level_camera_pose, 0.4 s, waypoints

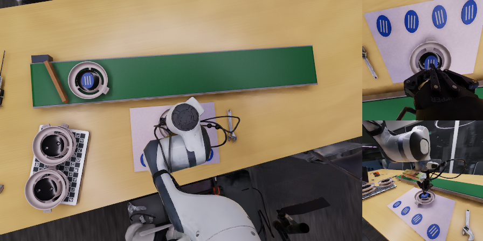R 56 838 37, 0 100 -1, -100 0 7, 0. Camera 893, 9 99 6, 100 -9 0
R514709259500600499400500507000

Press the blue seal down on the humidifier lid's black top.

R515712258500600499400501507000
